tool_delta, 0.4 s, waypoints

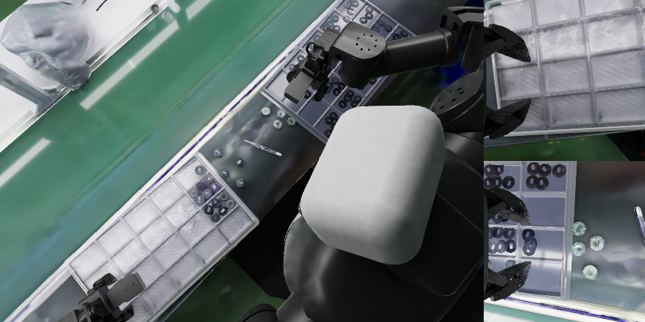R 201 909 393, -1 100 0, -80 -1 60, 71. L -330 895 -216, 0 100 0, 57 0 -82, 73. Camera 921, 1 98 18, 100 -1 0

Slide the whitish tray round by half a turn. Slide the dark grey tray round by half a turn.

R477467497501499479483 L469471500500499521483
